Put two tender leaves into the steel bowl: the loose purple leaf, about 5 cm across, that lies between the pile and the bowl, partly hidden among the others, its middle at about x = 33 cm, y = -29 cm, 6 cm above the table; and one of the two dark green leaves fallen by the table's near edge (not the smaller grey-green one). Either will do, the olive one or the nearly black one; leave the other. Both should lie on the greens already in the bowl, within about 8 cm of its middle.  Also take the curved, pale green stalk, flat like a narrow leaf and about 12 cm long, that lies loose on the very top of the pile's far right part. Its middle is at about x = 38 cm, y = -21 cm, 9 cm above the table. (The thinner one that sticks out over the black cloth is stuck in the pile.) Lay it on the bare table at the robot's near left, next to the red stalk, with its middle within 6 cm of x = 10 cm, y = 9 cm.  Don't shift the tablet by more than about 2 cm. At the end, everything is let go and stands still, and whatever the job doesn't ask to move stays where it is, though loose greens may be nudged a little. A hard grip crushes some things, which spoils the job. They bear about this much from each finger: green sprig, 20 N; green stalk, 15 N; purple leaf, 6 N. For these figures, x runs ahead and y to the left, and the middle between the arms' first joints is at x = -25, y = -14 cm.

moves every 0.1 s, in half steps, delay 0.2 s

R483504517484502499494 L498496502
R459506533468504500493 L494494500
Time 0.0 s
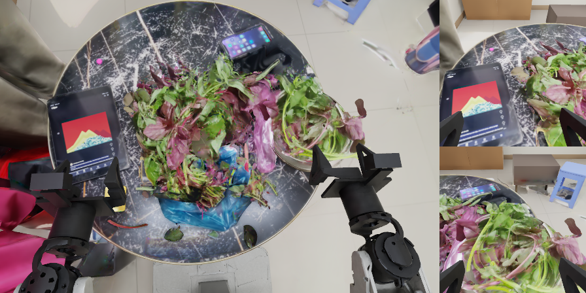C573 R569619288495536593600500506089e572609130 L446620277494538593600498507089e464608119

R444494554466502499488 L492486503
R439484561468500502492e469538618 L489478507
R441492560470492500486e590530627 L485466513
R441498560472484498490 L485460515e472510520
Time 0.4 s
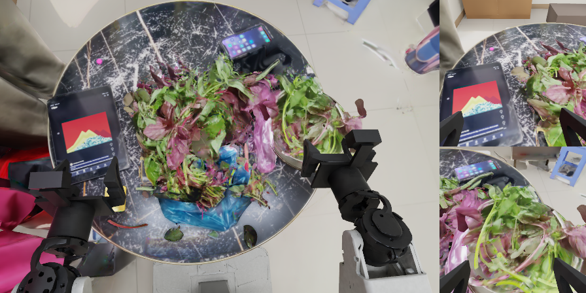C573 R563622293498556583600499503076e570613140 L446619278494538592600498507089e464609120

R441506558471470492485e809468705 L481452519e470510526
R439520563463458487490e822440744 L476448520
R430520573459448485487e823410778 L474446520
R422522578457436483493e817382803 L480444521
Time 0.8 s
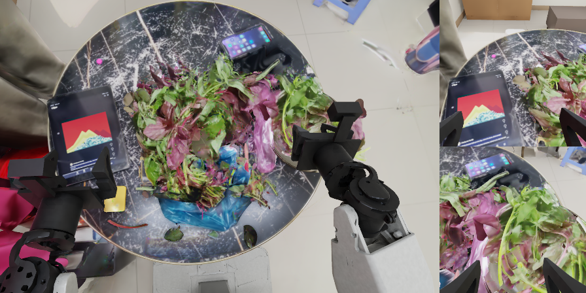C573 R555621299493562578600503506056e581616155 L443612281494539592600498507089e461611125

R432530579458430477491e806352819 L480444521
R442536582458424473495e790326827 L480444521
R453538585458420469493e769302830 L480450521
R465542590459416465500e741284830 L483454519
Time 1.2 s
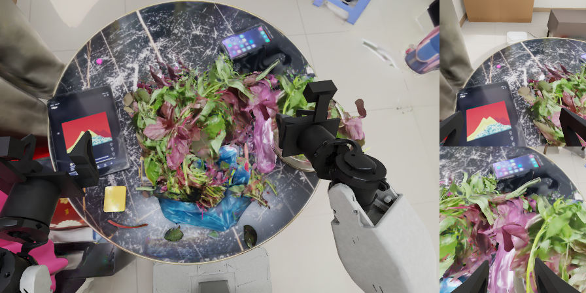C573 R542620305479565573597505523041e600614173 L439601285494539592600498507089e458613132

R477552592461418465493e710278817 L485464515
R487558591463422465500e683276803 L489472509e469502518
R501562592465428465500e660276785 L492482505e469500510
R517568590468438467500e640284758 L492490503
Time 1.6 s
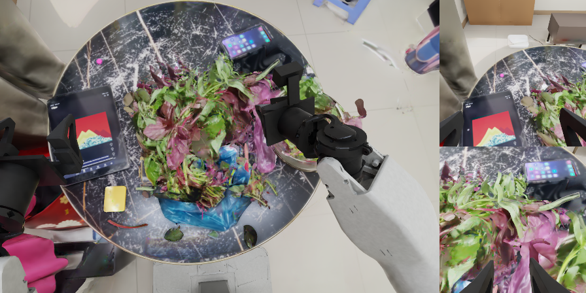C573 R530620310467569564590504543032e614607192 L437593288494538592600498507089e455615139

R533568587470448468500e624294732 L496496502
R546568584474458470500e610306707 L498496500
R556564581478466472500e596318684 L498498500
R560558577482472477500e584332661 Le476496496
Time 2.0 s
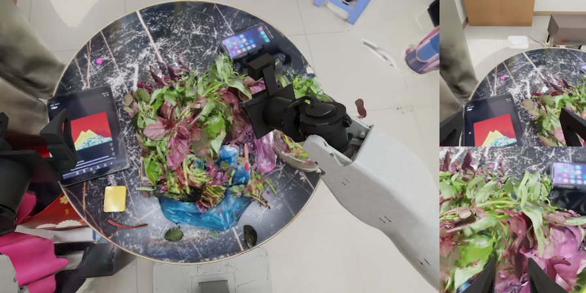C573 R523624313460574554582503558031e621598209 L436591289494538592600498507089e452615140

R563554571484480479500e571346640 L498498500e472496496
R561546567487484481500e559362621 L494498500
R557540563491490485500e546380602
R552526554493492487500e536402579
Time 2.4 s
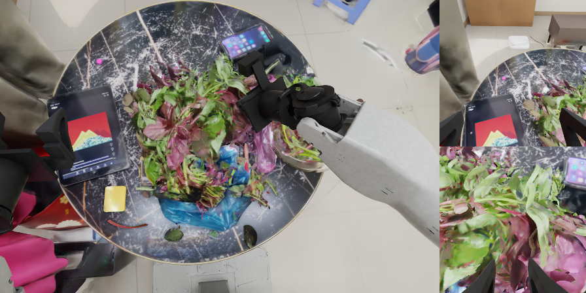C573 R522629316458578546576502565031e627589221 L435591289494538592600498508089e450615140

R545514546497496490500e528426558
R535502537498498494500e517448537
R520490526
R503488510
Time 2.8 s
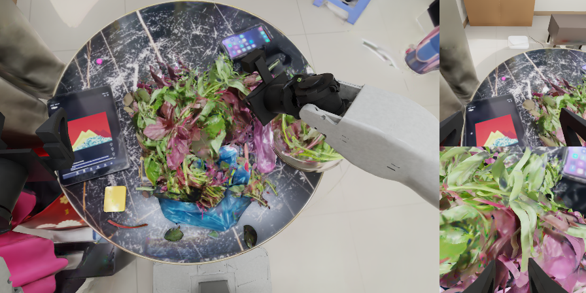C573 R527635322461583540572500569031e632577232 L435591289494538592600498507089e449615140

R494496498
R490500493
R492498495
R496498498
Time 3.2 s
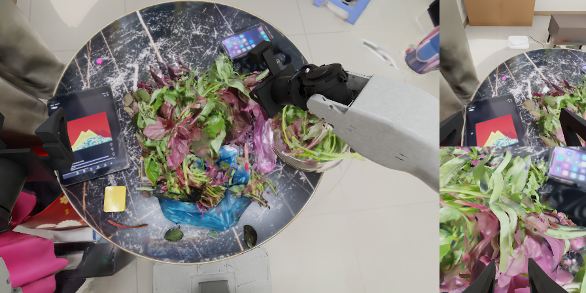C573 R530634325462583541573499568031e633573234 L435591289494538592600498507089e449615140

hold
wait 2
R488518505
R477534508
R475538512
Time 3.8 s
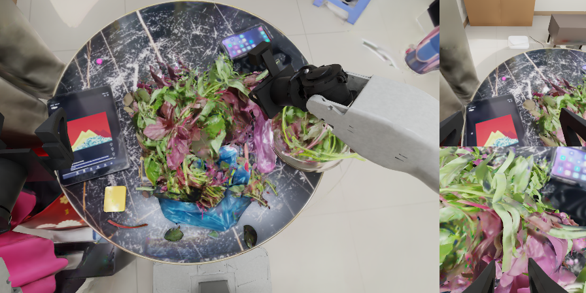C573 R530634325462583541573500569031e633574234 L435591289494538592600498507089e449615140

R477530512e482494525
R487518513e492484525
R497506518
R499494518
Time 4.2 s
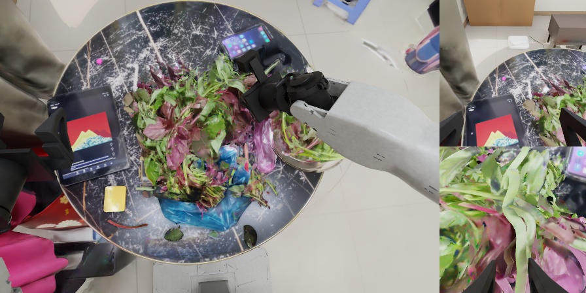C573 R525641325461583540572501569031e629575236 L435591289494538592600498507089e449615140

R497496510
R498500504502498500480e501488510
R500500506502500500480e501486510
R503494510502500498490
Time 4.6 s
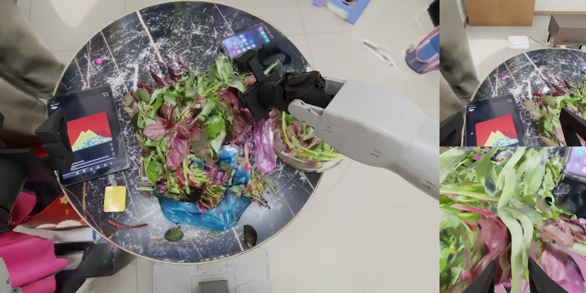C573 R525643326461583540572500569026e628574238 L435591289494538592600498507089e449615140

R504498506
R504502502
R506502502
R502500504
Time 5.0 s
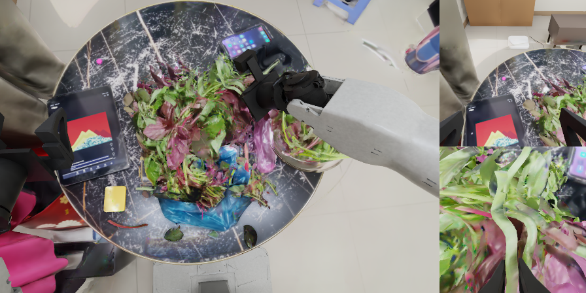C573 R524642326461583539571501570013e628572239 L435591289494538592600498507089e449615140

R502484504
R502470502
R498448494
R499430490
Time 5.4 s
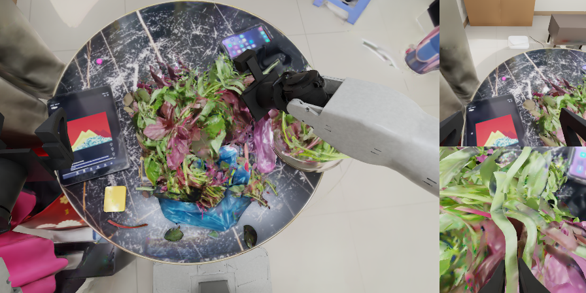C573 R524642326461583540571500570012e629572239 L435591289494538592600498507089e449615140

R497452486e517472507
R497484488e510480507
R499500490
R499506490
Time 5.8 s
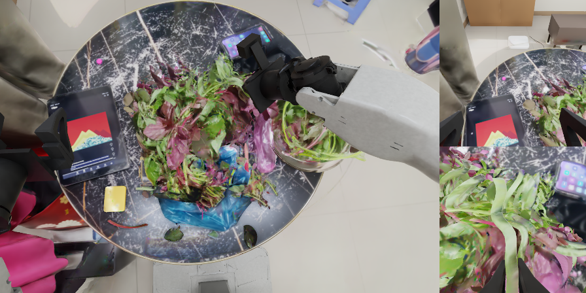C573 R524631327461582542572499569012e631568240 L435591289494538592600498507089e449615140

R499504490
R499504490
R501504492
R500504494
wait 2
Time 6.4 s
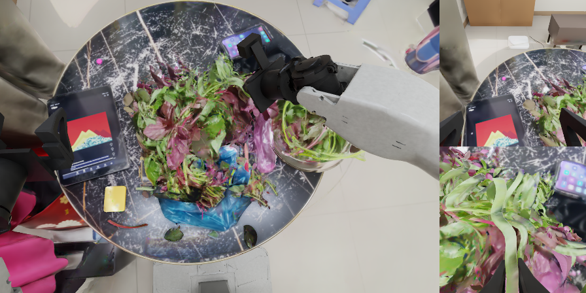C573 R524631327461582541572499569012e631567241 L435591289494538592600498507089e449615140

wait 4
R482496477
R461490455
R447494438498490502500
R443498435498484502500e495488514
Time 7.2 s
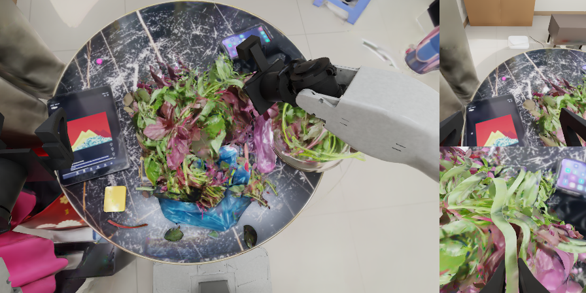C573 R523631324462583542572498569012e631568241 L435591289494538592600498507089e449615140

R446498444500478500500e494476524
R446492450502474500500
R447486462506472502500
R445494456504472502500
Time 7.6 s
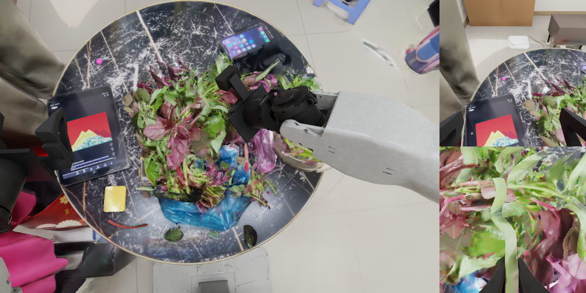C573 R515634310459585534565501576012e631567241 L435591289494538592600498507089e449615140

R446502446500472500500e484478531
R446502446502472500500e479476534
R444492451502470500500
R441484461506472502500
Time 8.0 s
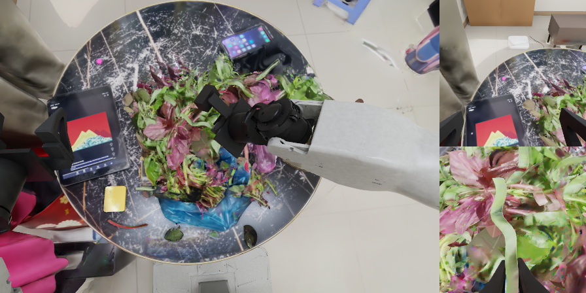C573 R506634301453584527550500586012e629565245 L435591289494538592600498507089e449615140

R443492455504472502500
R444502444502470500500
R444504444500470500500
R442502445502470500500e463512517
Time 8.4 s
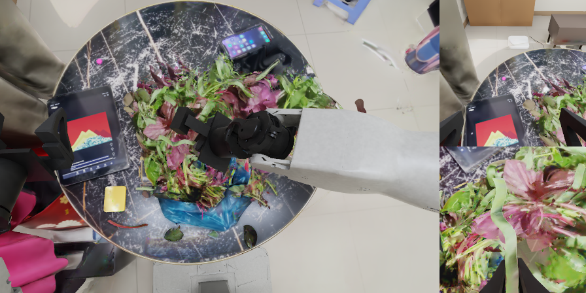C573 R496634290448584518532500595012e625562250 L435591289494538592600498507089e449615140

R442498451502474502500e461520511
R444504449502478502500
R449520440500482500500
R449526440500486500500
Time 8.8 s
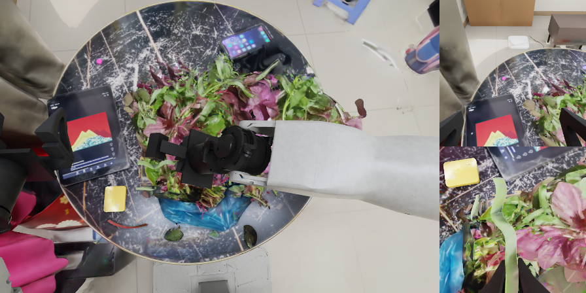C573 R486635280446584508513499599012e618564253 L435591289494538592600498507089e449615140

R448526444500494502500e459552485
R450530448e460562475
R454542440
R455544436
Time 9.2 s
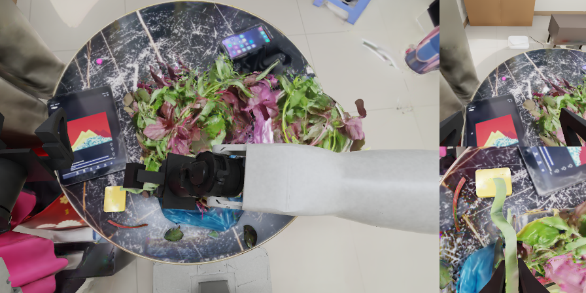C573 R475640267445583503503499600012e610570253 L435591289494538592600498507089e449615140

R467524461
R472524474
R479530482
R481534486
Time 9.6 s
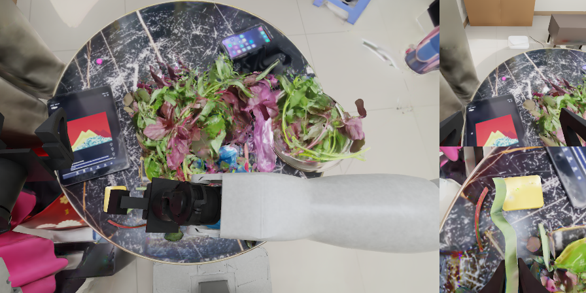C573 R468647256445584501503501600012e604579249 L435591289494538592600498507089e449615140

R485522487e485526483
R487520489e487524483
R492524495
R496524500
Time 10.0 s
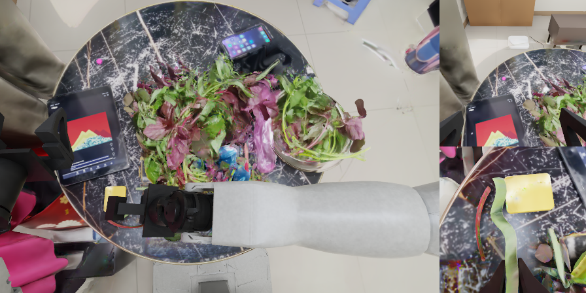C573 R466652254445584502503500600012e602582247 L435591289494538592600498507089e449615140

R494518502
R494514500
R494516498
R494516498e493518485
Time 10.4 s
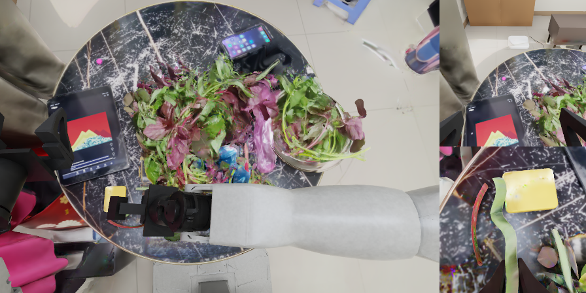C573 R466655255445584503504500600012e601584246 L435591289494538592600498507089e449615140

R494516500e493520483
R496512496
R496504498500498500515
R496500500500498500515
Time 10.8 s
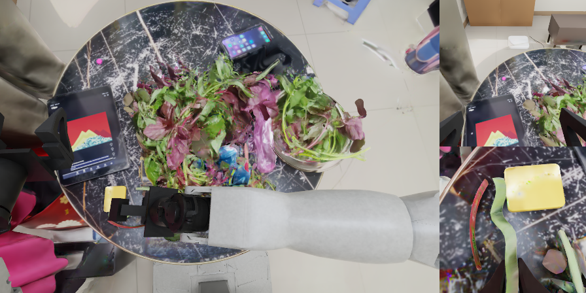C573 R466659254445584502504500600012e600587244 L435591289494538592600498507089e449615140

R496498504500500500509
R496498504
R498500504
hold
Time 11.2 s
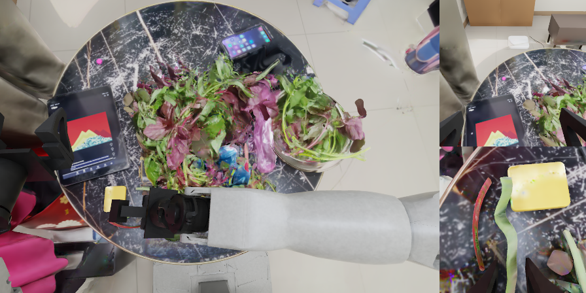C573 R466659254445584502503500600026e601587243 L435591289494538592600498507089e449615140

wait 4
R520462500
R538424497500504500500
R559424495502514502500
R576454504504524500500
R585492485498532498506
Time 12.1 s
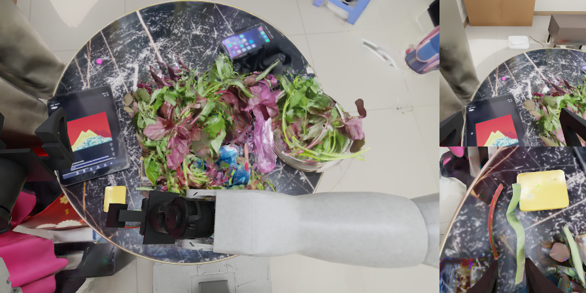C573 R467653251445584500503502600026e603586243 L435591289494538592600498507089e449615140

R587510463494534500506
R581510458494534502507e574510426
R583508462496536502500e571496435
R582500478498536502505
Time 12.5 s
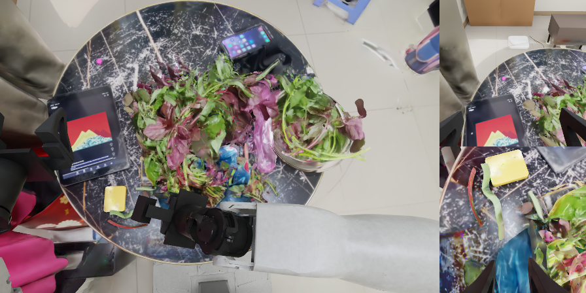C573 R482645253446583517527498596032e618588231 L435591289494538592600498507089e449615140

R579496484500536502500
R581504470498534502506
R579506466498534502500
R579504468496536502505e553486436
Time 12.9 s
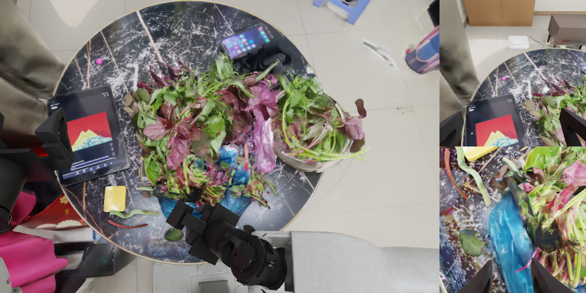C573 R497644250451582530551498586038e630588218 L435591289494538592600498507089e449615140

R578502472496536502500e551484436
R578498478498536500505
R580498478500536500500
R550504476496520500500
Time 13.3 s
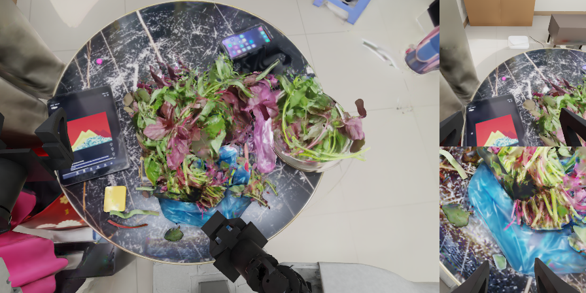C573 R511644246459581541571500571043e639586206 L435591289494538592600498507089e449615140

R544508475496518502500e523496442
R545506487498522502500e519498437
R549504486500526502500e521496433
R536512471496516500500
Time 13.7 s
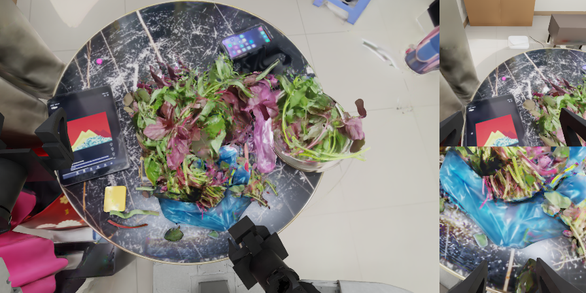C573 R521644244465581548581500558046e645583197 L435591289494538592600498507089e449615140

R522522476494510502505
R513518493496510504505
R512516501496510504500e498508468
R510520497496508502500e495510461
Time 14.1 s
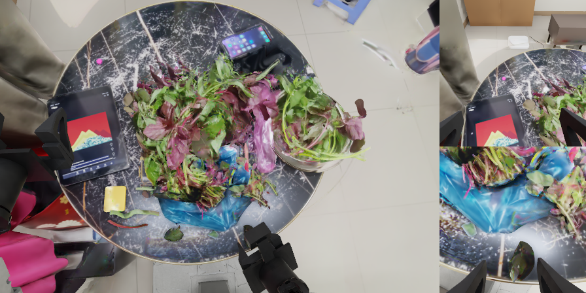C573 R527646240470582549587502550048e647583189 L435591289494538592600498507089e449615140

R509524485494506502500
R504522480492504501500
R507514492496506502500
R506512498498506502500e494510469
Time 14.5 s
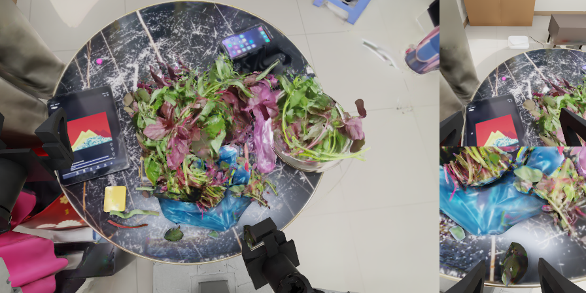C573 R529649241472582549590505544050e646585184 L435591289494538592600498507089e449615140

R502508498e494510471
R499508488
R497506484
hold
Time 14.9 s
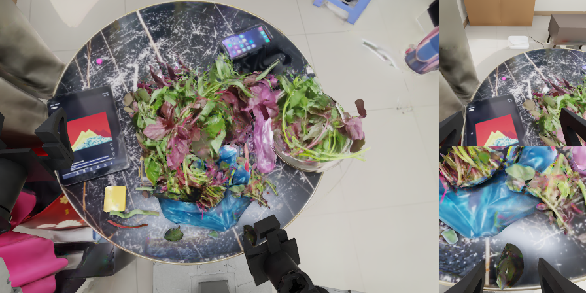C573 R530650242473582550591506540050e646586181 L435591289494538592600498507089e449615140

hold
hold
R502524498
R502546498
R504550500
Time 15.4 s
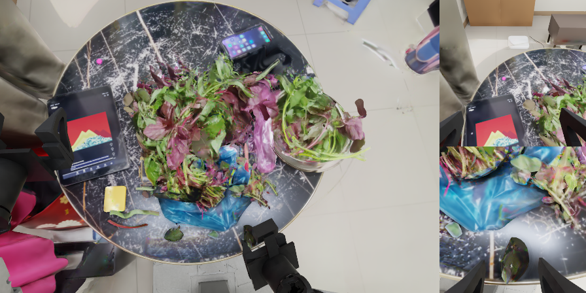C573 R530651241472583549591506541050e646586180 L435591289494538592600498507089e449615140

R500540496e484518471
R498524498e485516467
R497520492
R497516488
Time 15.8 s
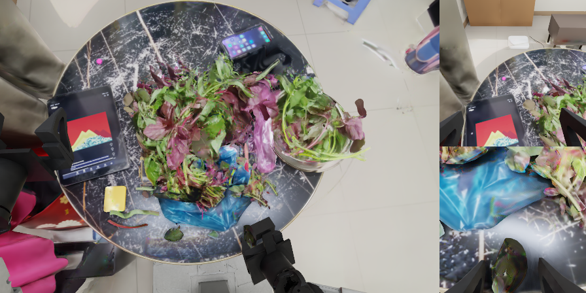C573 R531659242472582550591506541050e644588178 L435591289494538592600498507089e449615140

R500506498
R500502500500500500495e495506486
R500500502500500500495e495506486
R498502496500500500495
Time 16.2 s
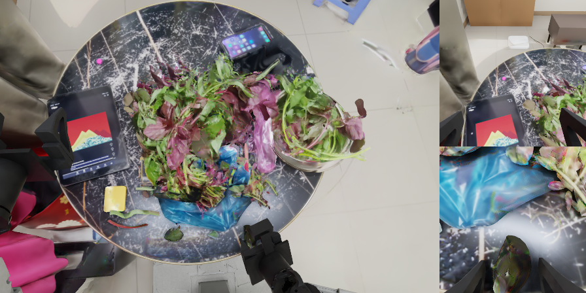C573 R530661241472583549591506541049e643589175 L435591289494538592600498507089e449615140

R498502496500500500495
R500500502500500500495
R502498504500500500495
R500500502500500500495
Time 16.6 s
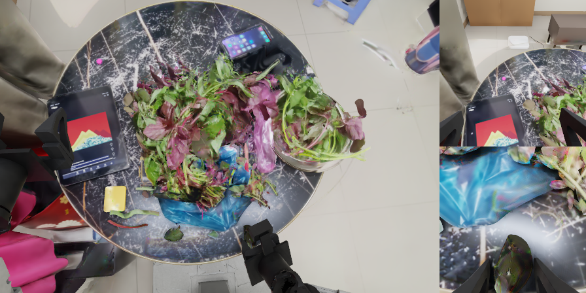C573 R530661240472583549591507541040e642589174 L435591289494538592600498507089e449615140

R500500500500500500495
R500500500500500500495
R500500500500500500495
R500500500500500500495
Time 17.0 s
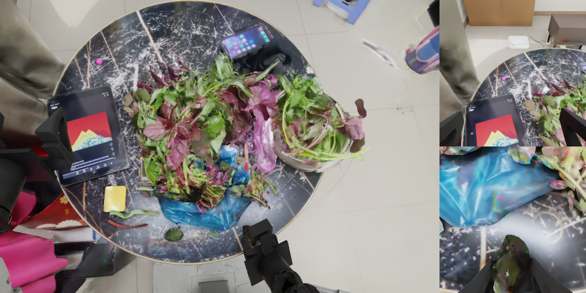C573 R530661240472583549591507541035e642590174 L435591289494538592600498507089e449615140

R502486500500500500508
R502472502
R506450506
R511432513e510490481
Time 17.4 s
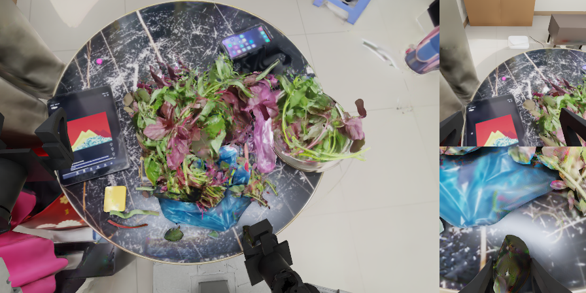C573 R530660240472583548591507541035e642589173 L435591289494538592600498507089e449615140

R513452511e506494480
R504486494
R495508482
R500504494
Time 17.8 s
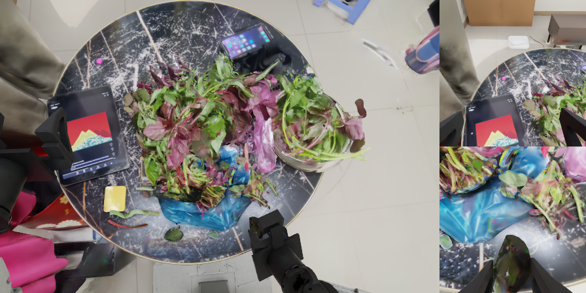C573 R532649244472582551591506540035e644588172 L435591289494538592600498507089e449615140

hold
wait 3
R513484519
R527470538
R540460555
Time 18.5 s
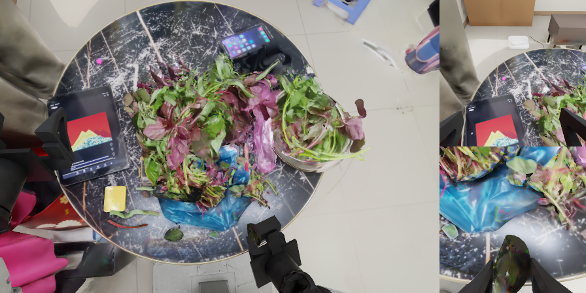C573 R531651242472583548591508541035e644588172 L435591289494538592600498507089e449615140

R540456559e517482507
R538462553e514486503
R537470545
R531484537496498498500
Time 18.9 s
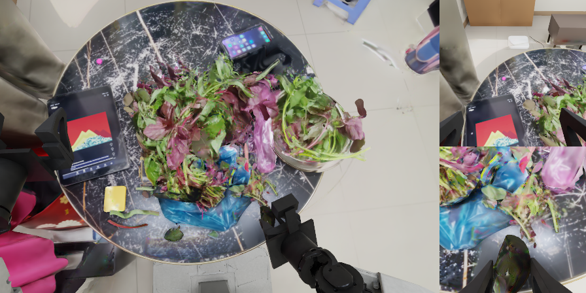C573 R539643254473582550591506540035e648584175 L435591289494538592600498507089e449615140

R544486554500498494500
R545484568502498494500
R549494568500498494500
R545498562
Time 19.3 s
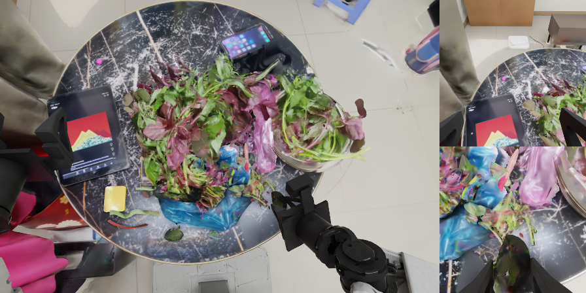C573 R543640260472583547591507541035e650582177 L435591289494538592600498507089e449615140

R545496564500500494500
R547494564500500494500
R543494564500498494500
R545494564e517468543
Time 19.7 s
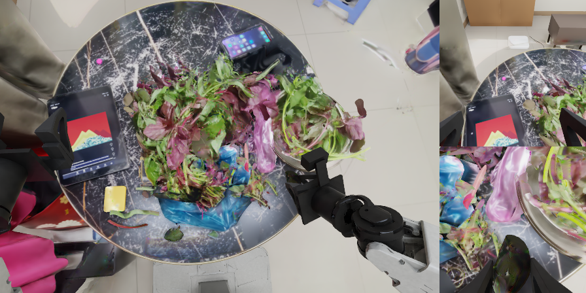C573 R552639272474585547590504542035e653578183 L435591289494538592600498507089e449615140

R547494564500500494500e517466545
R551490570
R549490570500500494500
R529494542
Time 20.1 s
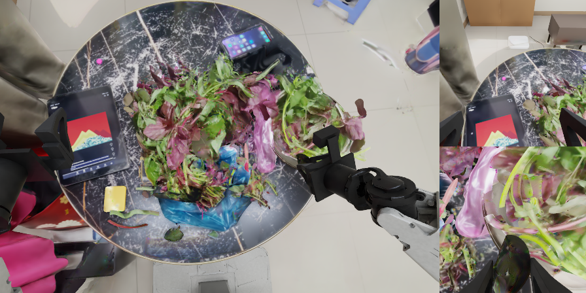C573 R561639284476586545590503543035e655573190 L435591289494538592600498507089e449615140

R523504536e508480527
R523510534e508478529
R531510541500498496500
R527498538504500496500
